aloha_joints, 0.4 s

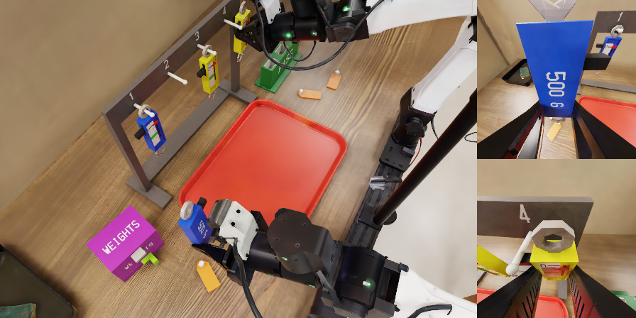R joints 15 82 56 2 11 6, 442 -161 258, 92 6 -40, 5 -100 -3, 36. L joints 7 26 27 -22 -2 0, 250 287 245, 93 16 -34, 17 -99 0, 36. Camera 110 415 794, 26 -44 -86, -86 -51 0
[0.127, 0.449, 0.474, -0.382, -0.039, 0.003, 0.39, 0.258, 1.432, 0.983, 0.028, 0.186, 0.106, 0.39]

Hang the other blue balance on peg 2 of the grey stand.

[0.127, 0.449, 0.474, -0.382, -0.039, 0.003, 0.27, 0.259, 1.442, 0.972, 0.016, 0.190, 0.098, 0.27]
